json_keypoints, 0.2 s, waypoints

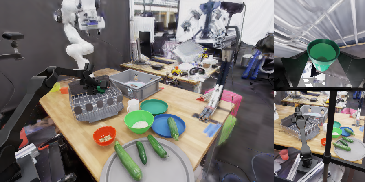R 572 330 98, 64 28 -71, -48 87 -9, 70. Camera 124 -537 511, 62 65 -44, 70 -71 -6
{"arm": {"points": [495.2, 295.6, 183.3, 594.0, 290.5, 101.7, 550.3, 369.0, 93.8]}}

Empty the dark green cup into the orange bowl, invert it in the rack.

{"arm": {"points": [489.6, 295.4, 178.2, 585.2, 289.1, 93.9, 542.7, 364.8, 85.2]}}
